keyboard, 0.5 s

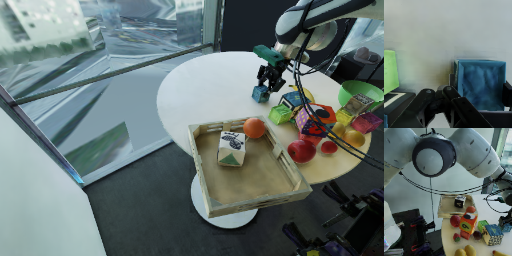R 312 479 678, -24 97 -11, -33 2 94, 53. Camera 518, 0 72 69, 100 0 0

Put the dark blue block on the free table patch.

> d1 z35
